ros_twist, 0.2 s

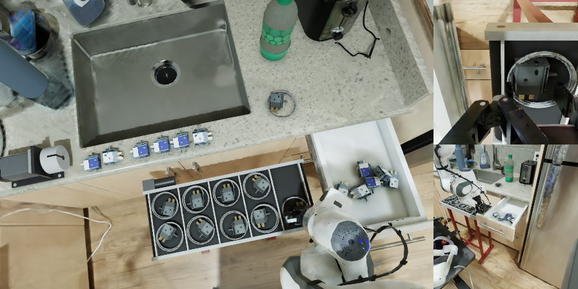R 479 -20 -100, 21 3 -98, -15 99 0, 52. Camera 444 181 850, 26 5 -97, -4 -100 -6

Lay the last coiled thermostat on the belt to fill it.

twist: {linear: {x: 0.102, y: 0.033, z: 0.222}, angular: {x: 0.01, y: 0.12, z: -0.16}}
gripper: {position: 0.051}
